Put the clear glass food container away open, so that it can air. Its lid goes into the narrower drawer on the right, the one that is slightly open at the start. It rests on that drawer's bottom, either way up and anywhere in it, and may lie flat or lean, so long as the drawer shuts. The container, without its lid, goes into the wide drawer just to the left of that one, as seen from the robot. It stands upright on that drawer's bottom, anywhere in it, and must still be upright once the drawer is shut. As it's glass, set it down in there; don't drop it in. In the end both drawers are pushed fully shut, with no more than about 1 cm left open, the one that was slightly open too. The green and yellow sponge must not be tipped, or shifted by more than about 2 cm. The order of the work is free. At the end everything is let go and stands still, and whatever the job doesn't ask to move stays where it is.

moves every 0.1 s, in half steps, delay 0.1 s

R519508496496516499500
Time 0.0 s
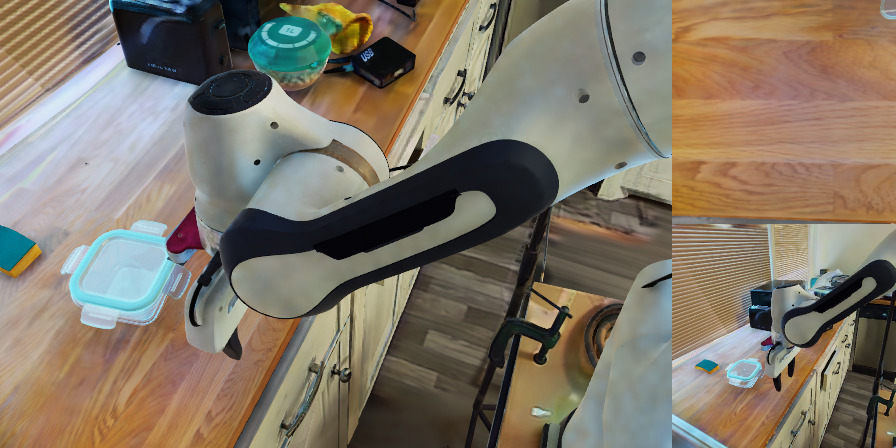C549 R475661348497600496537505593085e581549315

R541516493490532500500
R557522490486544499500
R569522493484550500500
R576522500483554504500
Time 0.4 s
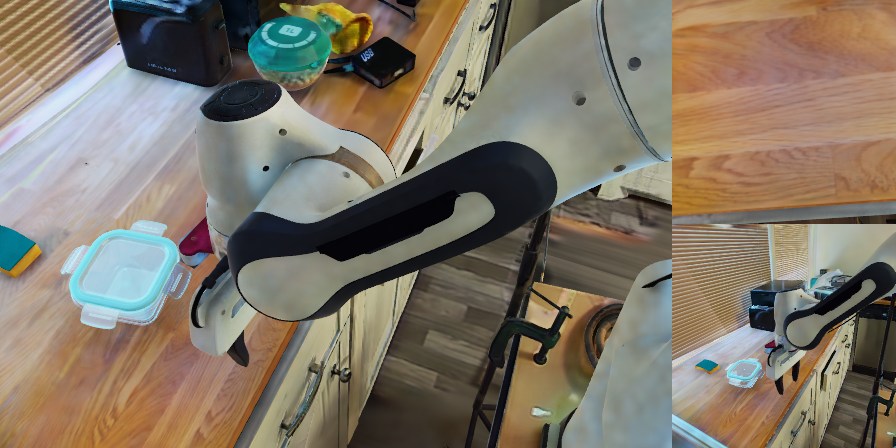C549 R479665347499600491550508586085e581549315

R576522507484554507500
R576532519483554511500
R574540527485552511500
R554530522490540510500
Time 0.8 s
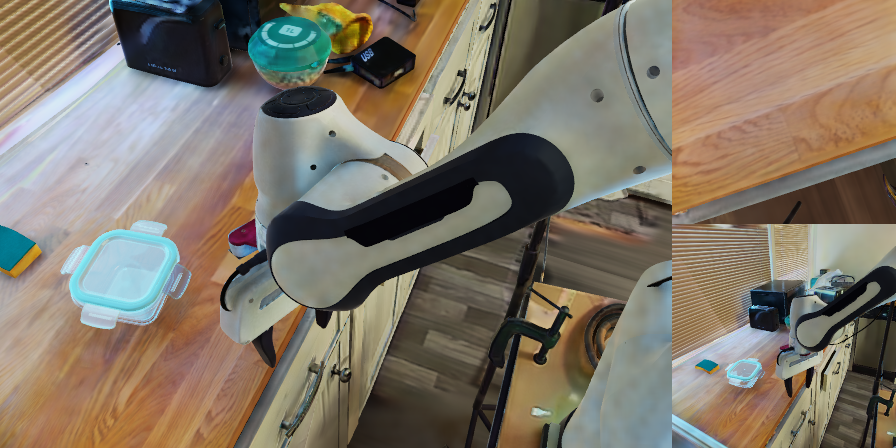C549 R489671348495598483570516570085e585549314

R552536526490538510500
R547538529487540512500
R540532525490536510500
R546540533488538510500
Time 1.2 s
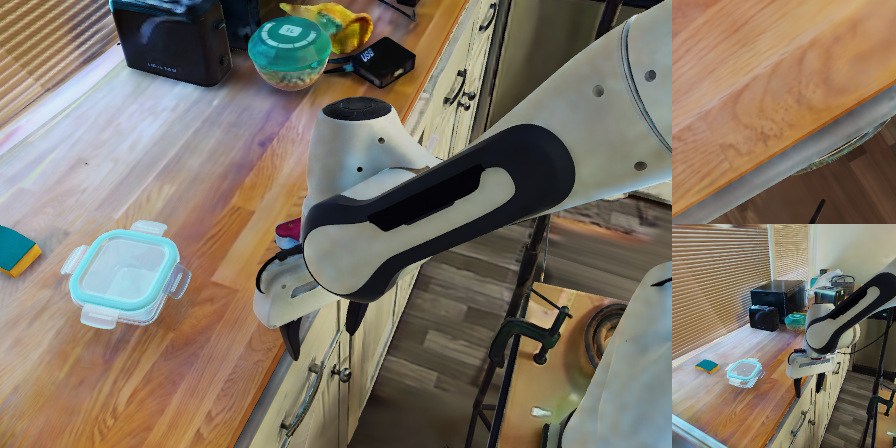C549 R497678352489597478582522553085e587549315

R546548535488540510500
R538542531490532510500
R537556529488534510500
R536566524486538509500
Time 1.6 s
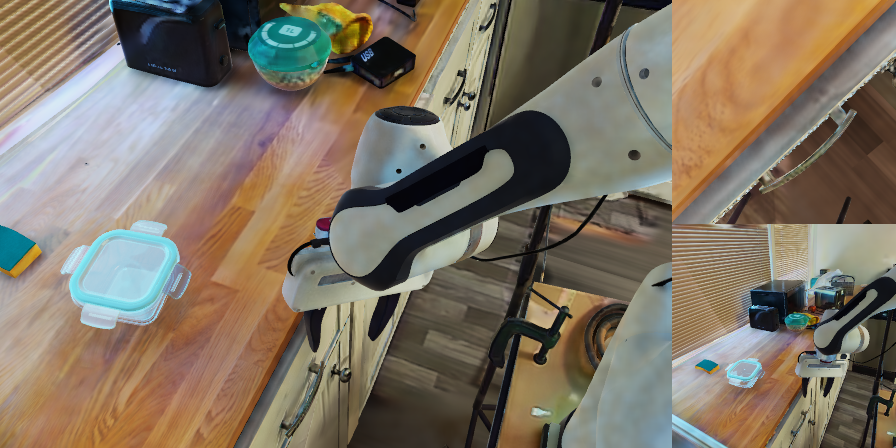C549 R503684356481595474589528535085e587549317

R527572516486544509500
R521574507488548510500
R511570494490548510500
R505568487492548510500
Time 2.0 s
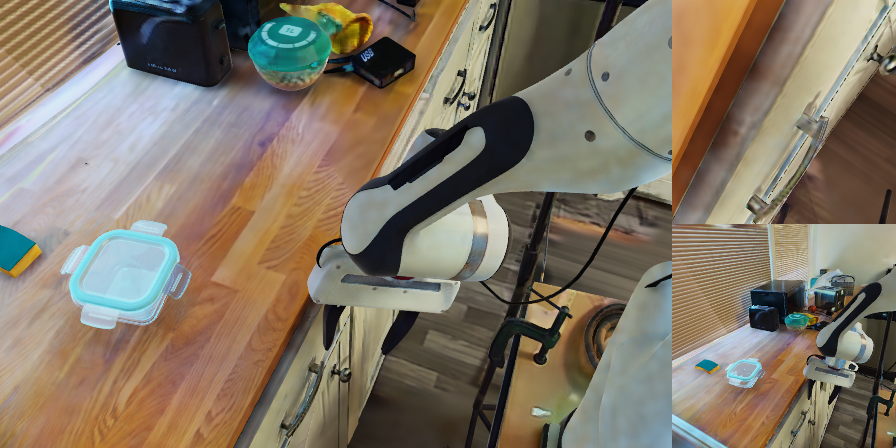C549 R507693358468591473593536510085e582549322

R500566480492548508500
R499566477492546508500
R495566478492546507500
R489566483492548508500
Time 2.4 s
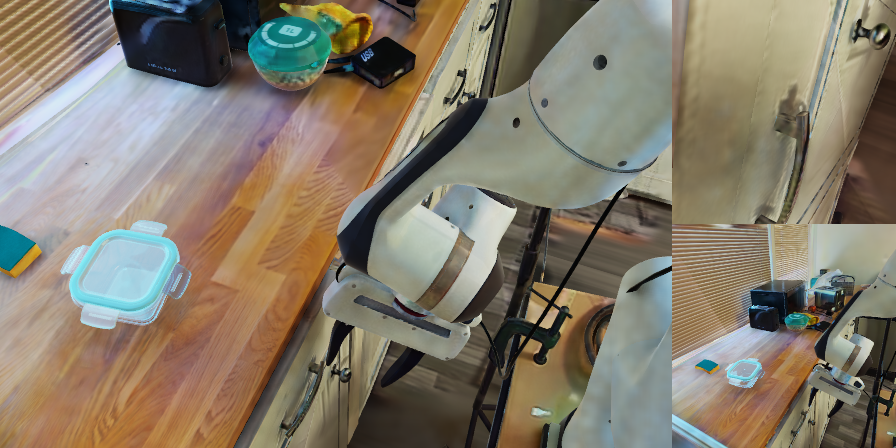C549 R507702353455586477589542483085e572550327

R477564491494544509500
R467562491496536509500
R466552497498526508500
R466546499499520506500
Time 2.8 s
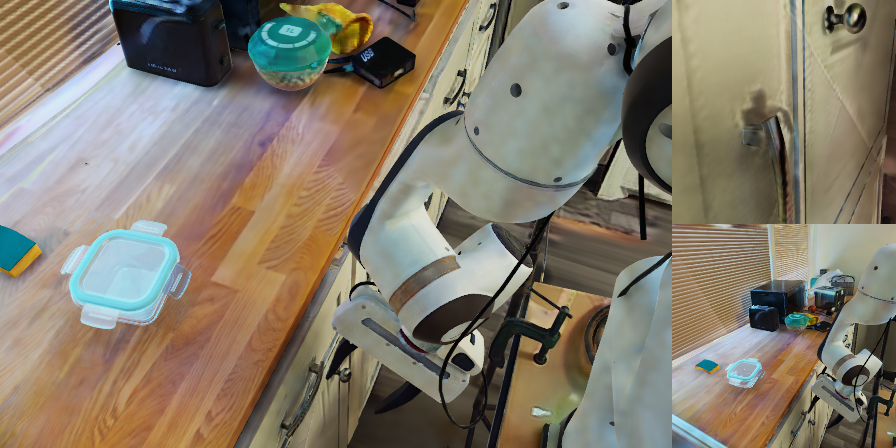C549 R506710350446583486580546461085e560552330

R466536499499514504500
R468530497501510504500
R470524496501508504500
R474522496501506504500
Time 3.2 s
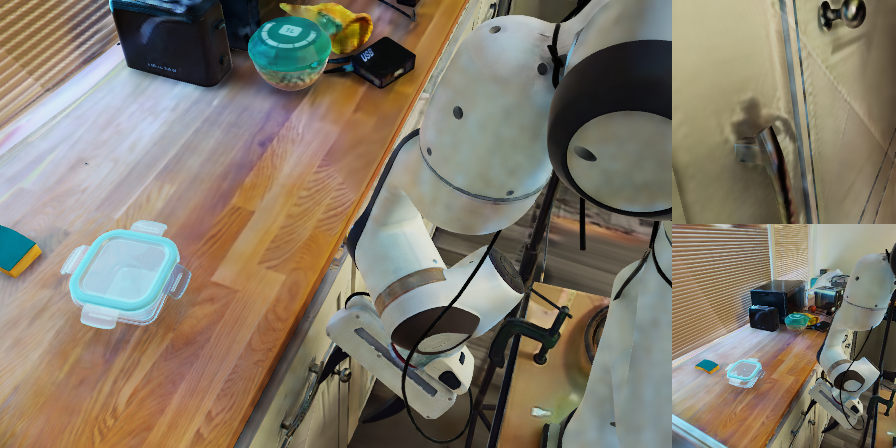C549 R502715350443582490576547454085e551555331

R477520495501506504500
R476518497503506505500
R479518495503506505500
R482516496
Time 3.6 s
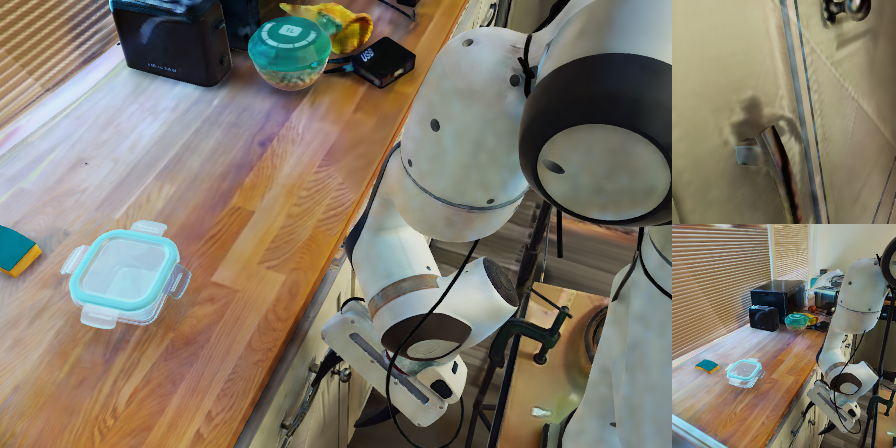C549 R499717349442581492573548451085e547557332

R486512497
R490508498
R490506498
R490504498
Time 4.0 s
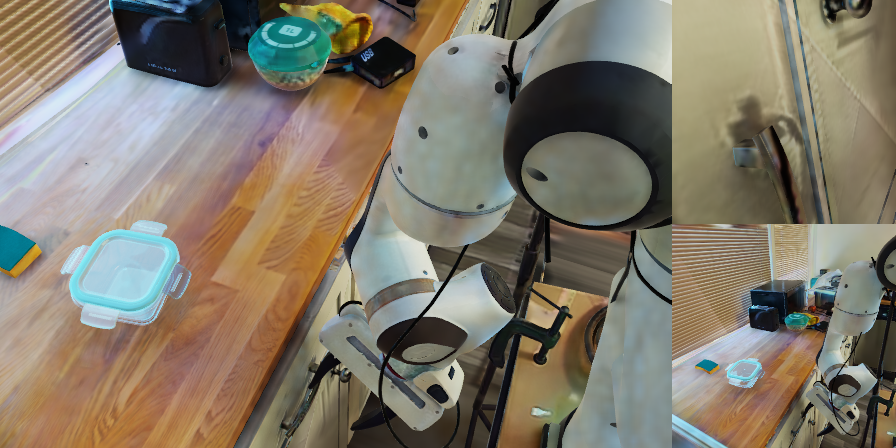C549 R498718349441581493572548450085e545557332

R491504496
R493504496
R497504497
hold
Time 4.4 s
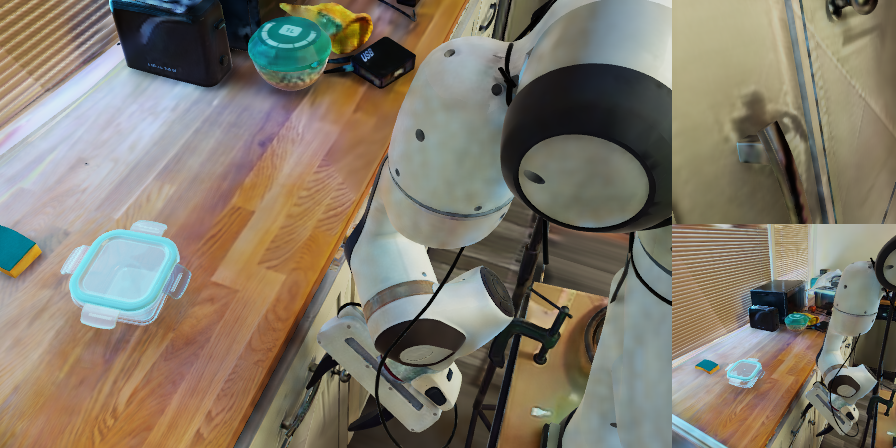C549 R497718349440580493572549451085e545558332

hold
hold
hold
hold
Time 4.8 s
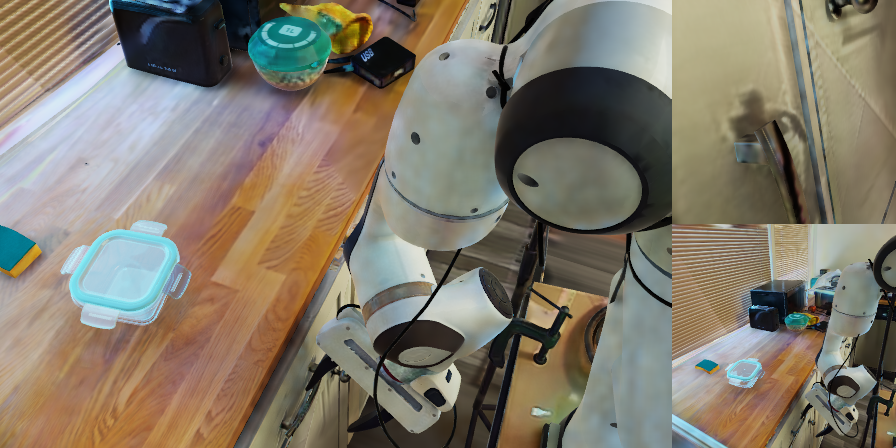C549 R497719349440580493572549451085e544558332

R490502492
R481506484
R479516485
R484528490
R490534498
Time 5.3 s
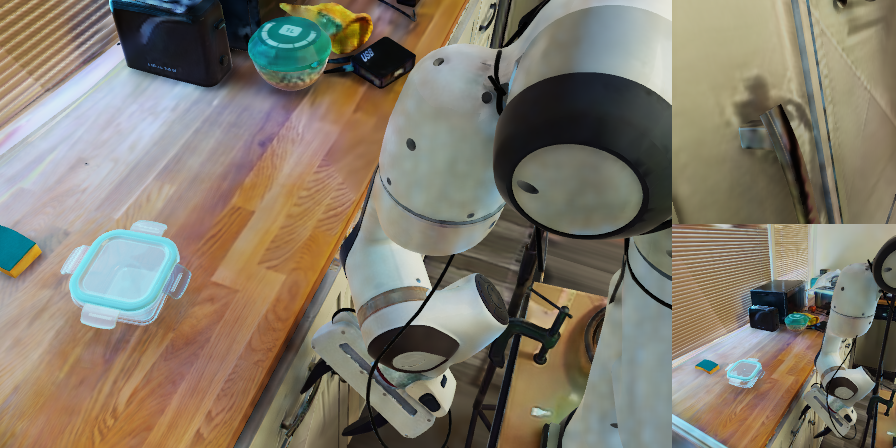C549 R495719347440580494571550451085e542559331

R495536503
R497532503
R497526503
R497520503
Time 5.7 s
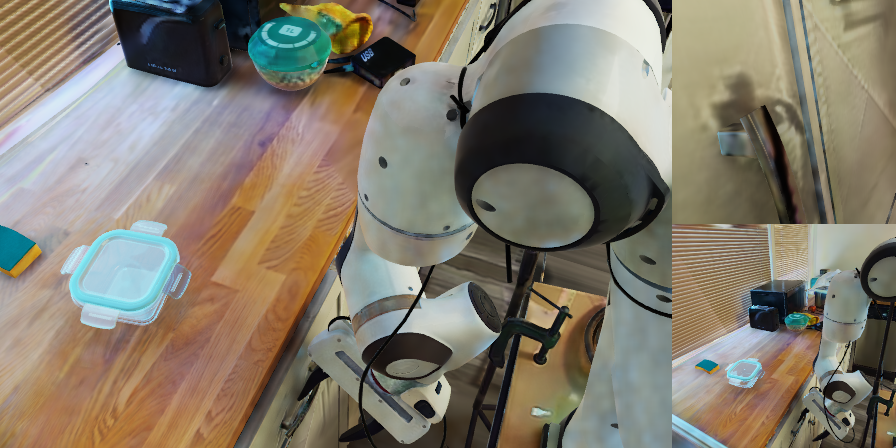C549 R494724347440580493572549451085e537562332

R497516503
R497512503
R497510503
R497512503
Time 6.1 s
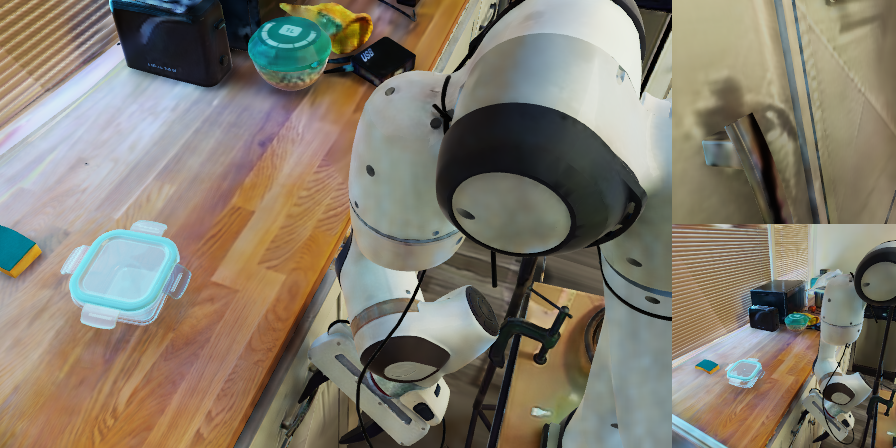C549 R494726347440580493572549451085e535563332

R497512503
R523518491
R546522479
R564526469
R564524469
R573524465
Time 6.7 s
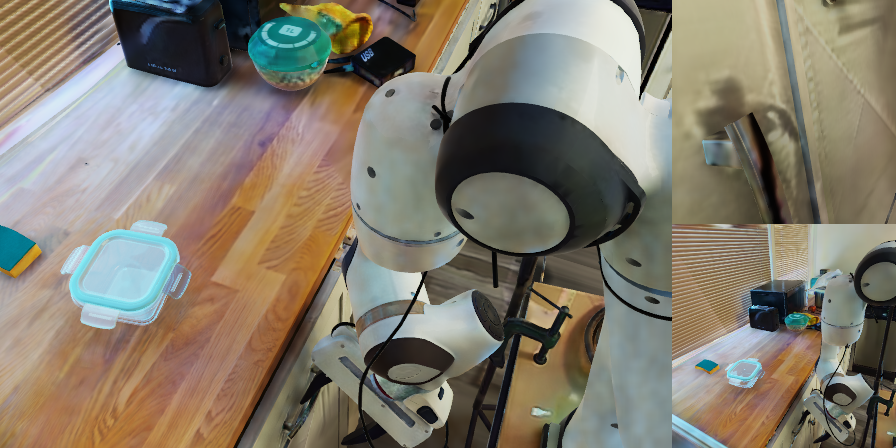C549 R496726346439579494571551452085e535563332

R576524463
R573524465
R569524466495500495500
R562524469495500495500
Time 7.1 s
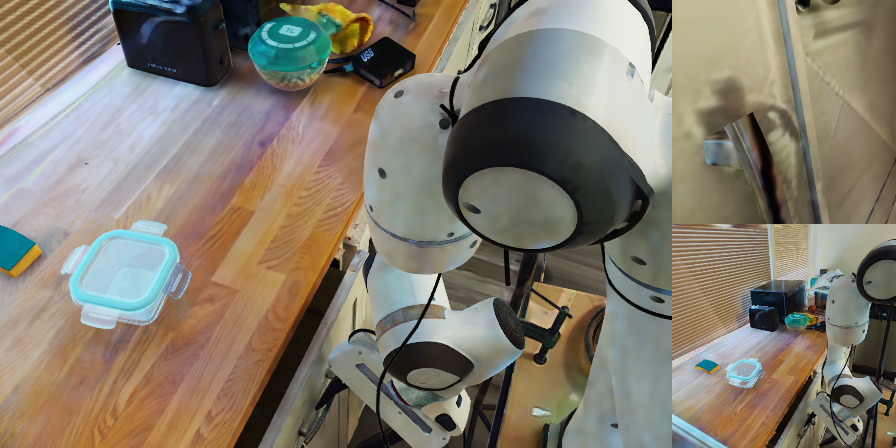C549 R501726344439579495571551452085e536562332

R558524470495500495500
R555524471495500495500
R555524471495500495500
R555524471495500495500
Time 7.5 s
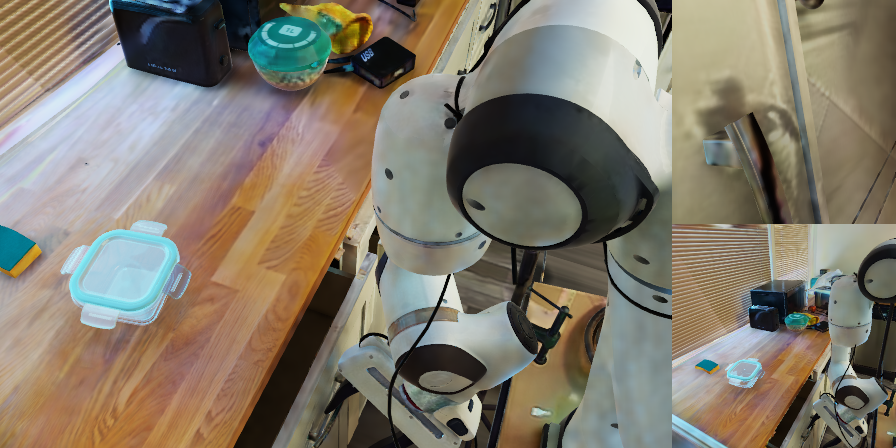C549 R505726343439579495571551452085e537562332

R553524473495500495500
R549524474495500495500
R542524476495500495500
R540524478495500495500
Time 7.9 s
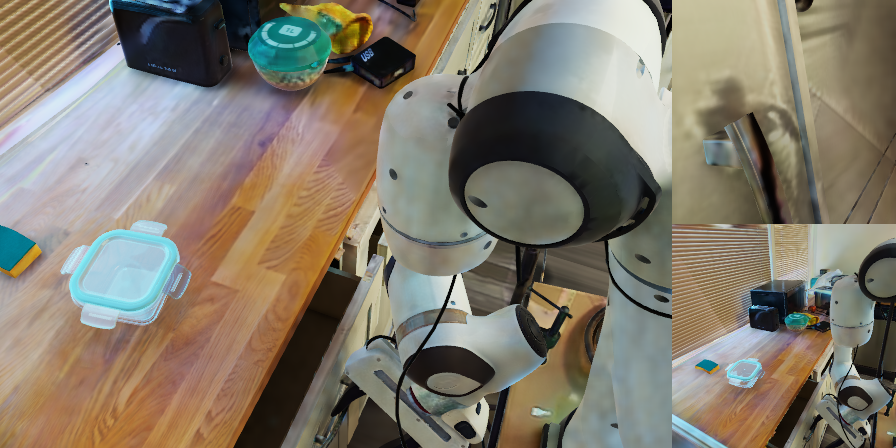C549 R507726342439579495571551452085e537562332

R535524479495500495500
R535524479495500495500
R535524479495500495500
R535524479495500495500
R535524479495500495500
R535524479495500495500
R535524479495500495500
R535524479495500495500
R535524479495500495500
R535524479495500495500
R500500500500500500500
hold
R491500504
R491500504
R510466512493498492500
R530434521487494485500
R550410552482490478500
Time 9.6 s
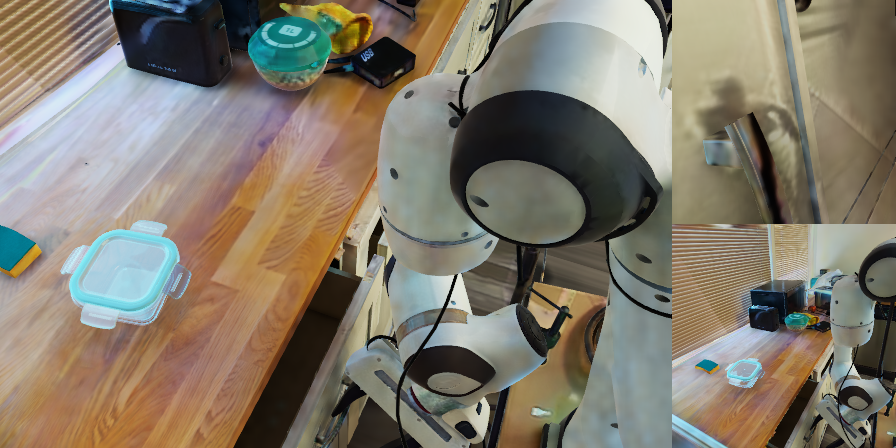C549 R507726342441580493572549452085e539561332

R565392586481492475500
R563392604486496481500
R559402603489498485500e672448491
R555414596488500487500
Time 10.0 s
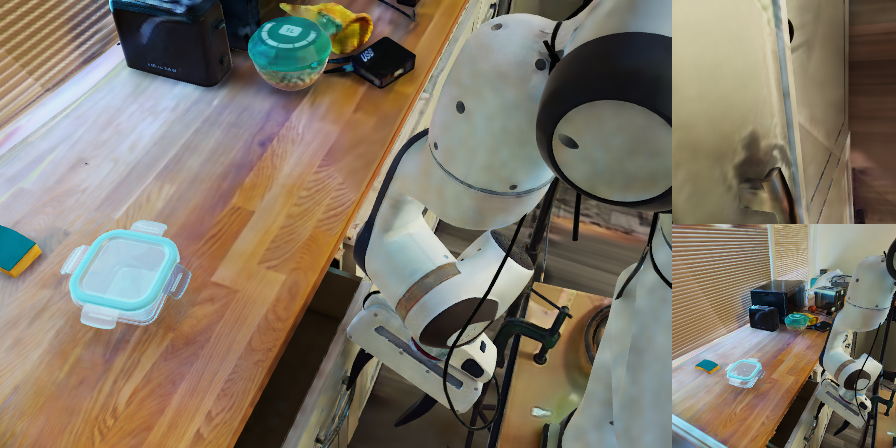C549 R515716351454587480583533454085e553555333

R545434567492500492500
R549430574490498488500
R557422586487494483500
R547390584496496483500
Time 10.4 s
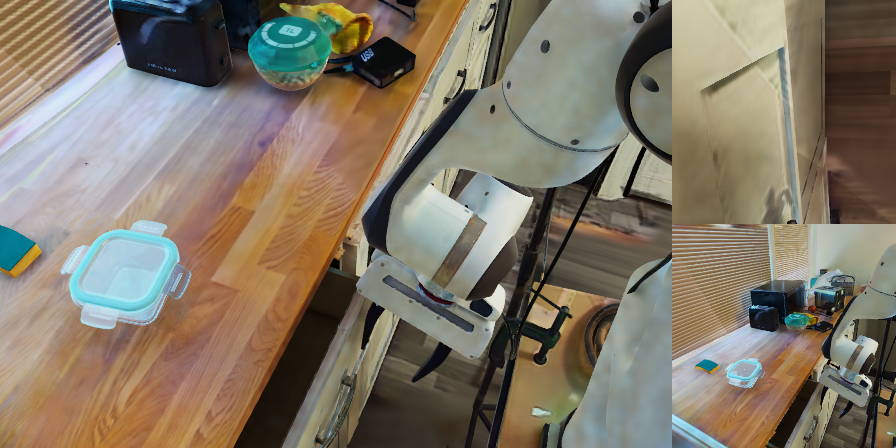C549 R521709364462589473586523455085e568551333

R536358588507500485500
R522374568512504492500e645490399
R502364556521506496500e638498377
R491362543525506497500
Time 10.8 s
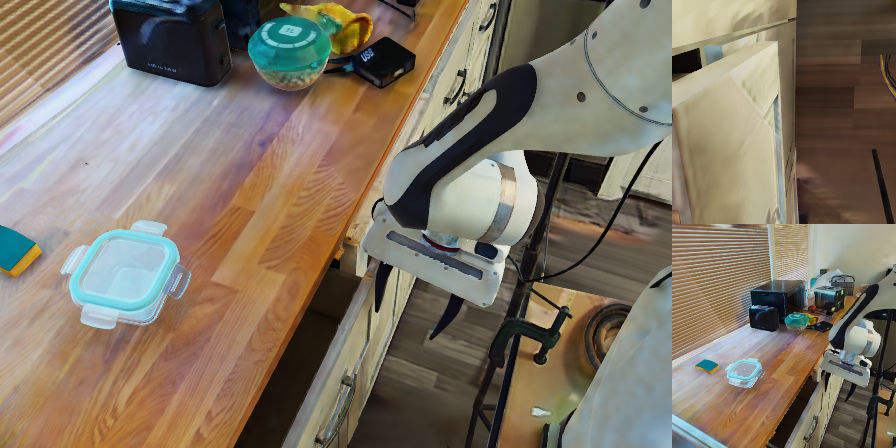C549 R526696375472591471589514458085e581549327

R467398540526504495500
R447432544524504495500
R457464536518502494500
R467500538516502491500
